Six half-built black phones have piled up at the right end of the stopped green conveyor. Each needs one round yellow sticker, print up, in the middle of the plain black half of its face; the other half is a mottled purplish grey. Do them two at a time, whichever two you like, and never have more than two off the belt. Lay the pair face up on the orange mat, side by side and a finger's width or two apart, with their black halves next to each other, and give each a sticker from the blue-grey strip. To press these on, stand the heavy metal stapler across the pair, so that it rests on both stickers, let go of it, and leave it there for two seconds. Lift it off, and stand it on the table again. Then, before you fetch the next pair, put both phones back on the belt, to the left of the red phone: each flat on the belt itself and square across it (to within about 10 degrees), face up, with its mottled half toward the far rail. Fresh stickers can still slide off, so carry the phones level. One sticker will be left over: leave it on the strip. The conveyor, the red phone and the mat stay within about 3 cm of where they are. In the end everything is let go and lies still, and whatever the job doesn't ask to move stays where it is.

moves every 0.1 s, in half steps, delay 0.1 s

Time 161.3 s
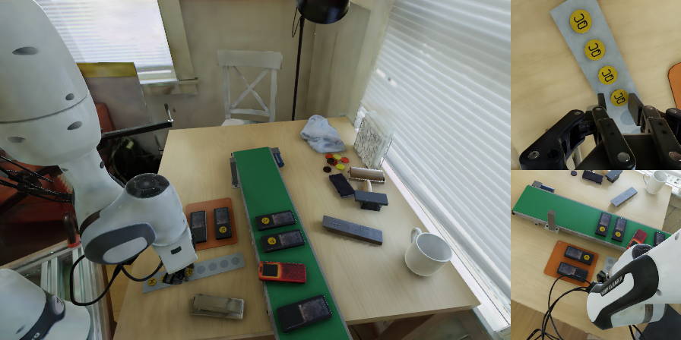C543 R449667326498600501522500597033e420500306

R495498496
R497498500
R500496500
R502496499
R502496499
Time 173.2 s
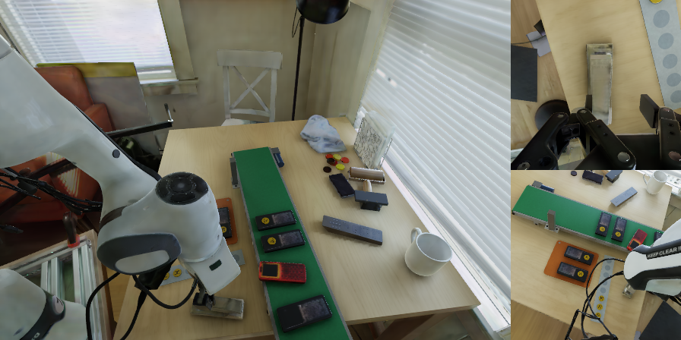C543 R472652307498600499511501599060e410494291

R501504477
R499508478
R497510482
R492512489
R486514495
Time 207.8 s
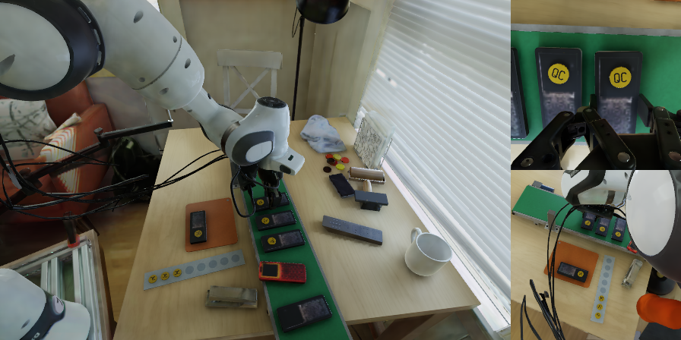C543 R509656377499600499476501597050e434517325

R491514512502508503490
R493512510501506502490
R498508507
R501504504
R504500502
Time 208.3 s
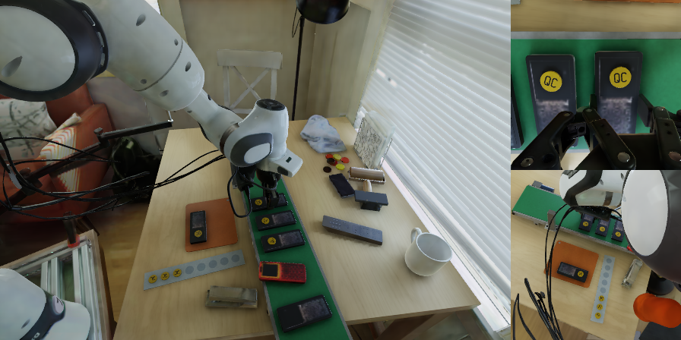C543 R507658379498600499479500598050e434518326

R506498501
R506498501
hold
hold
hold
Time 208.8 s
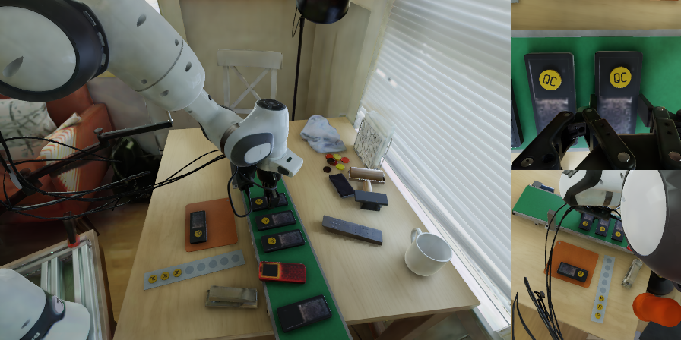C543 R508658379499600500480500598050e434518326

hold
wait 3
R499498498500500500514
R499498498500500500510
R499498498500500500510
hold
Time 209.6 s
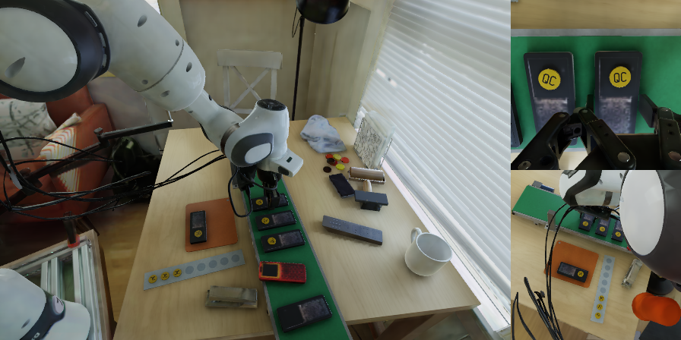C543 R508658379499600500480500598060e434518326

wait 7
R497486500
R497474500
R497458500
R496444498
R488452494498490501500
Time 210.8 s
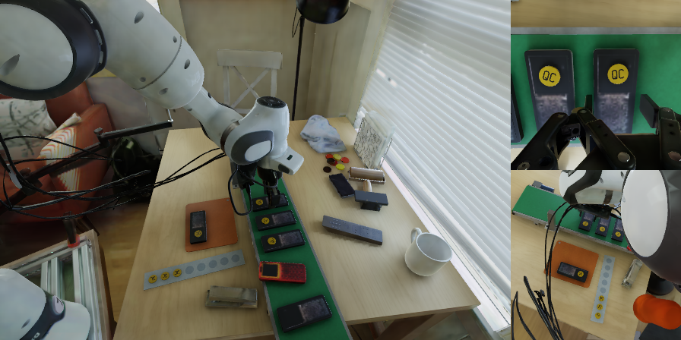C543 R509655380499600500479500598060e433517326

R480466490498478501500
R461482484498464501529
R446494478498452501529
R431496474498446501526
R424494474499442498516
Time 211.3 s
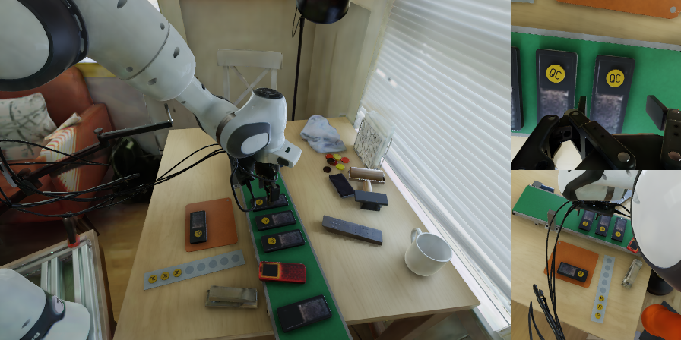C543 R504652379497600499463500593082e430513323

R420490472500442497506
R417488472502442496500
R419488471503442498500
R419488471503440498500
R421488471503440498500
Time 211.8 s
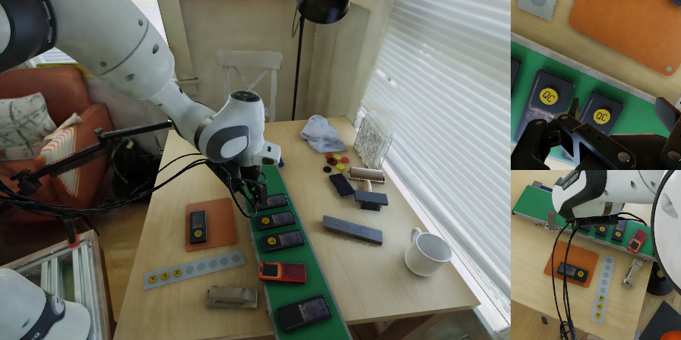C543 R489652376497600498434500575089e426508320

R423486470503440498500
R424486472505442496500
R424486472504442495500
R425486473504440495500
R424486474504440495500
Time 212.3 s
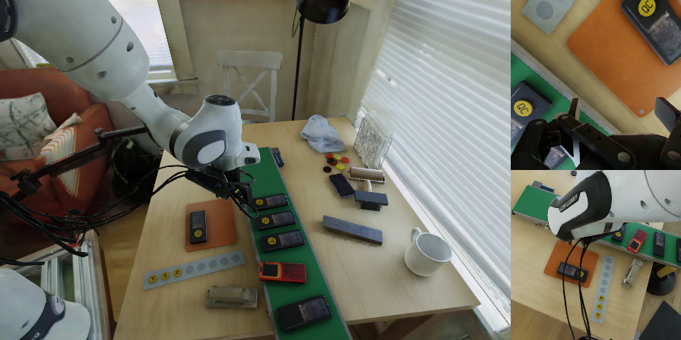C543 R475652372497600497413499550089e421503316

R424486474505440496500
R425486473505442496500
R428496474504442495500
R430504472504442495500
R435524476504440495500
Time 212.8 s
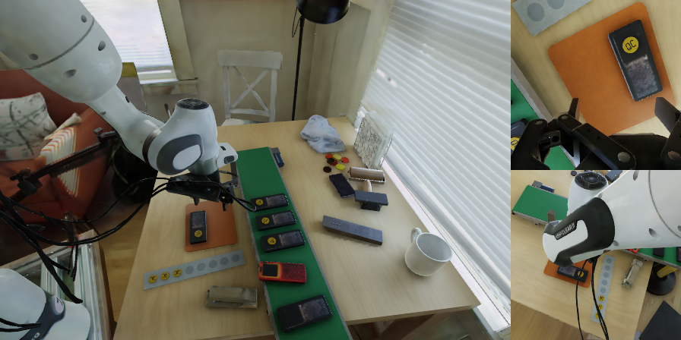C543 R461653369498600497402498518089e416500313

R442538478505442496500
R461532484505456496500
R474538492505462496500
R482542499503466498500
R487542502503468498500
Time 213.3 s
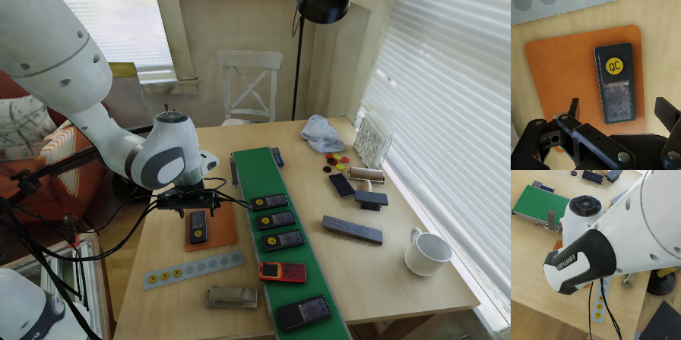C543 R453659365499600497400499493089e416500313

R494542505504476499500
R499538506504484499500
R505532506503488498500
R506528508503490498500
R508524507505492496500
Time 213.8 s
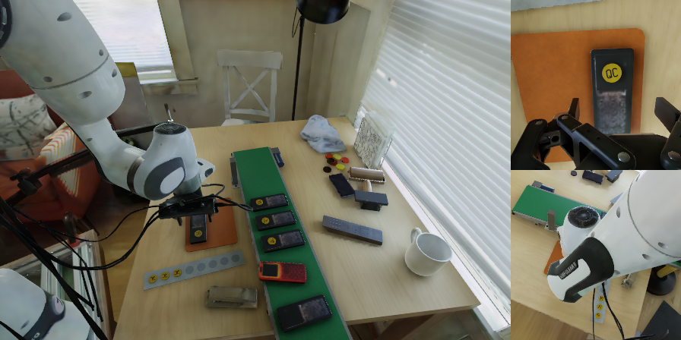C543 R451665364499600496401498486089e420503317

R506520505505494496500
R506520501503494498500
R506516501503494498500
R504510505503494498500
R503506508505494496500
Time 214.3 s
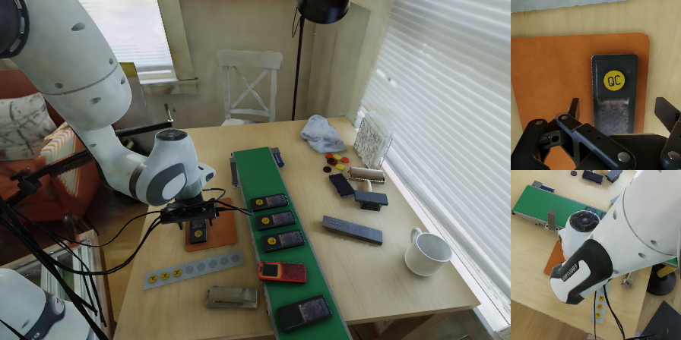C543 R451668363499600496401498485089e421505318

R504504509505494496500
R503504510503496498500
R502504509503496498500
R500502507
R501502504
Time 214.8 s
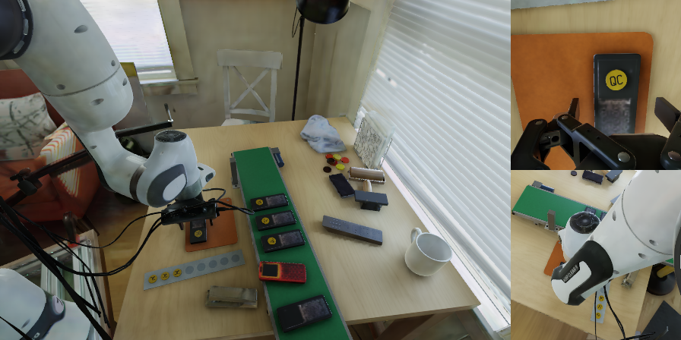C543 R452668364500600498402500483089e422505319

hold
hold
hold
hold
R501500502500500500460
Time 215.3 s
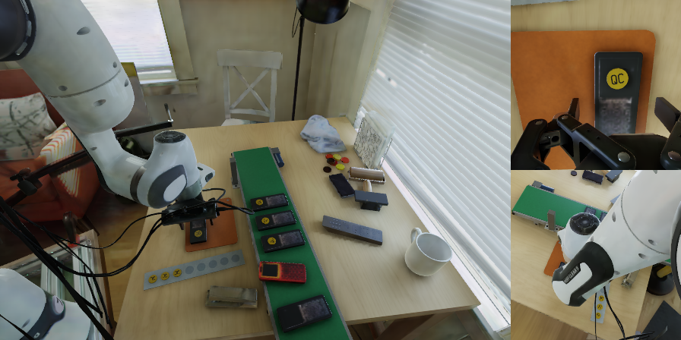C543 R452669364500600498401500483089e422505319

R501500502500500500460
R501500502500500500460
R501500502500500500460
R501500502500500500466
R500500500500500500476
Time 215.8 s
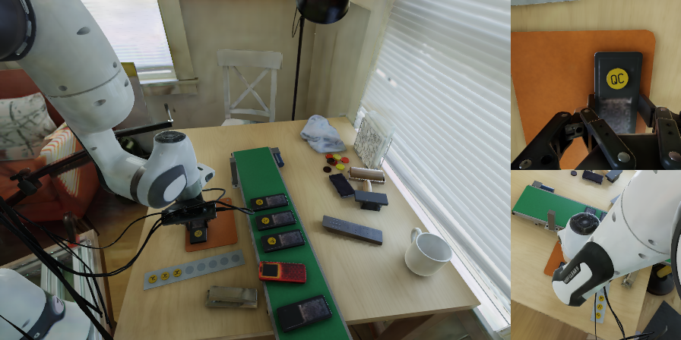C543 R452668364500600498401500483050e422505319

R500500500500500500480
R500500500500500500480
R500500500500500500480
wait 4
R500488500
R500476500
R500456500
R499436498
R508418497498510501490
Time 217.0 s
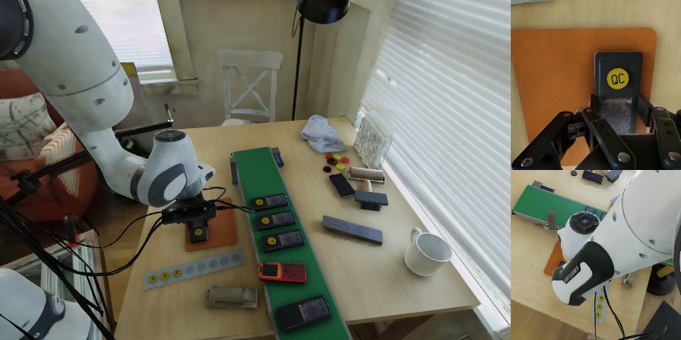C543 R452666365501600499402501483050e421504317

R515404494498522501490
R531406495500534503490
R545412497500544503490
R558436502498550504490
R569456509498552504490
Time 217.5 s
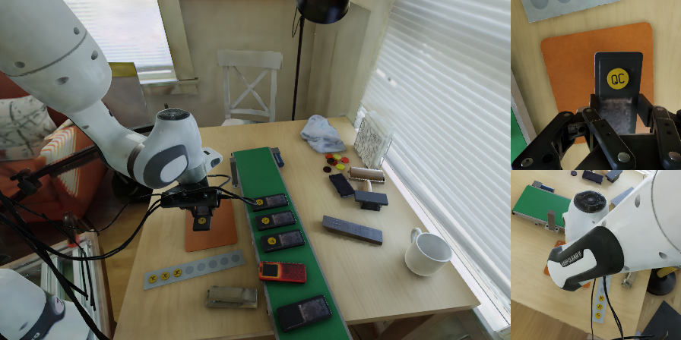C543 R460653367502600499400502503050e416499311

R575476514499552506490
R579488516499554506490
R583500521499554506490
R582506524499554508490
R583510528499554508490
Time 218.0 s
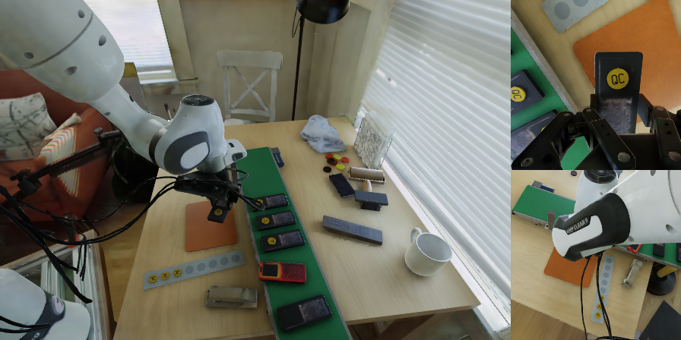C543 R476649369503600499406503535050e418500311

R582510534499554508490
R582508537500554507490
R580508541500554507490
R576508546500554507490
R574508550500554507490
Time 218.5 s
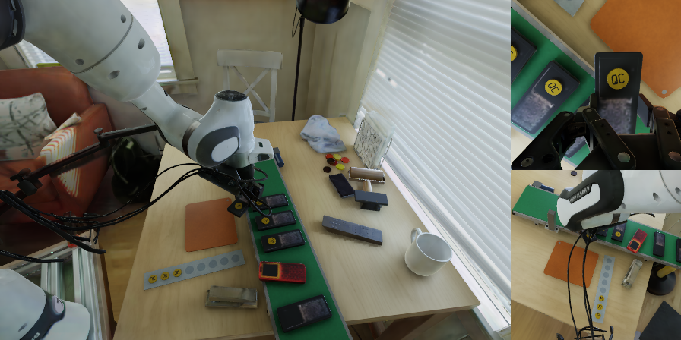C543 R493649374502600499423502564050e426506316

R570508558500554507490
R568508564500554510490
R558508574500554510490
R551508582502554509490
R529508586500554507490
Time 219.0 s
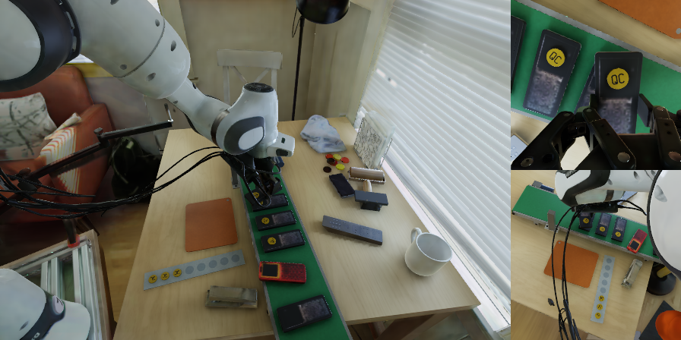C543 R506649384502600499449502586050e431514323

R512510583500552507490
R498508561500538507490
R490518547502534509490
R485524534502532509490
R485522521502526509490
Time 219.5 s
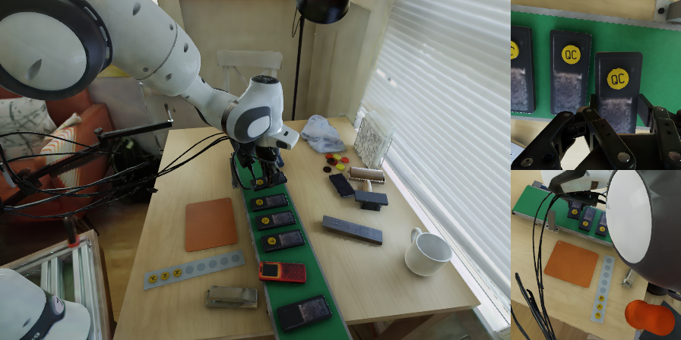C543 R508651395502600500473501596050e433520330

R487526512499516508490
R489526508500510507490
R489526506500506507490
R489524506502504509490
R486522508503502508490
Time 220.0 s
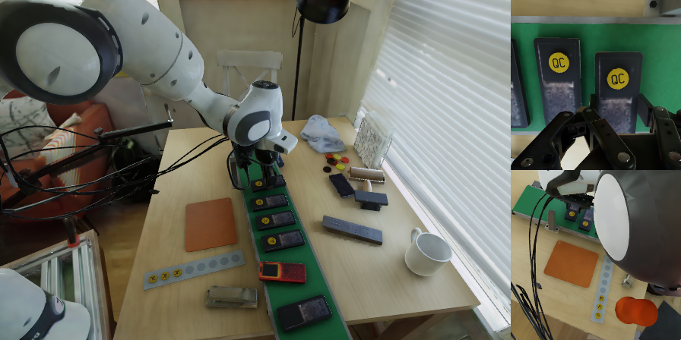C543 R508655396501600498479502598050e434522332

R483520507503502508490
R479518508504502505490
R479514508504502505490
R479510508504502505490
R482506506504502505490
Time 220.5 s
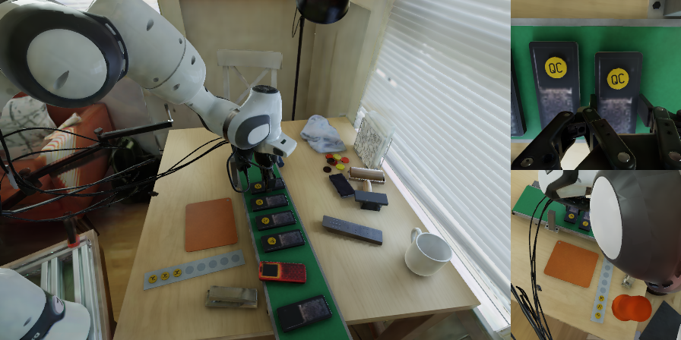C543 R507658396501600498479502598050e434524333

R485504504504502505490
R485504504504502505490
R487504502
R490502500
R494500499
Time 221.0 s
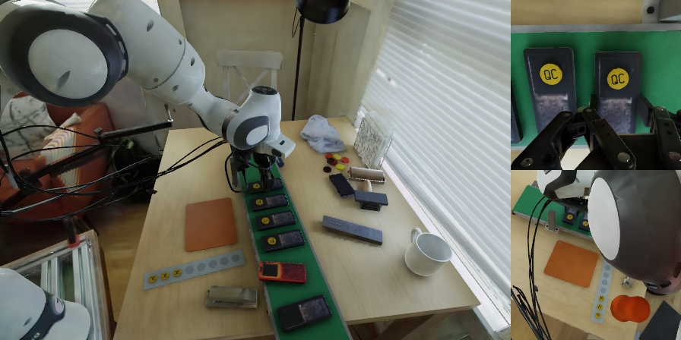C543 R505658397499600499481501598050e434524333

hold
hold
hold
hold
hold
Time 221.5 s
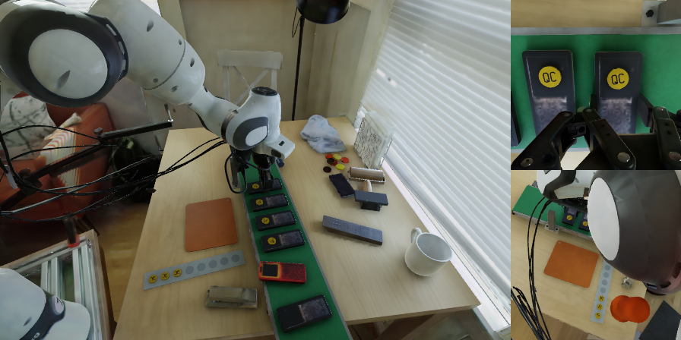C543 R505658397498600499479500598050e434524333

hold
hold
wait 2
R499498498500500500514
R499498498500500500510
R499498498500500500510
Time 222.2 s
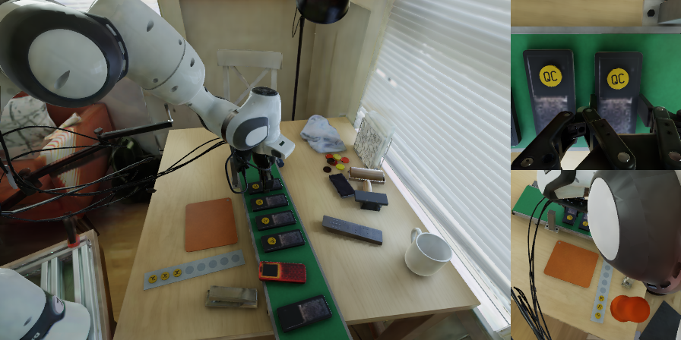C543 R505658397499600499479500598057e434524333

hold
hold
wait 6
R501488502
R500476500
R500460500
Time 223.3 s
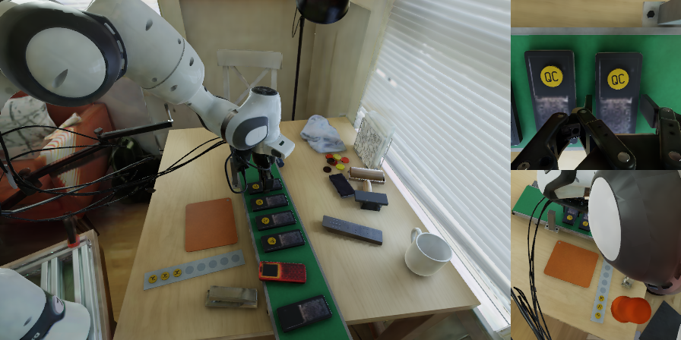C543 R505657397499600500479500598060e434523333

R499448498
R499458481
R498472464
R504488435497500502529
R507496412496498505529
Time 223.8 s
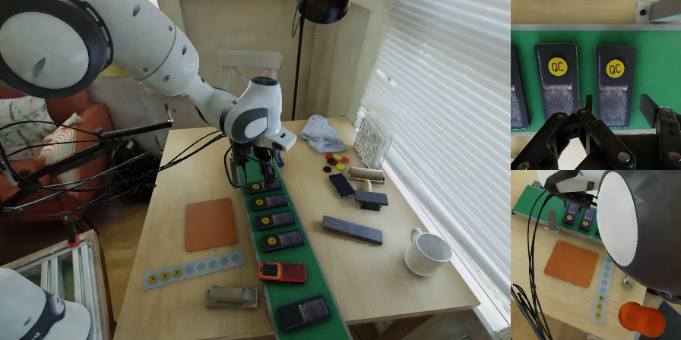C543 R506651395500600500479499598062e432519330

R508498420498498504526
R512496419500498503516
R512496419500498500506
R513496413
R514496408
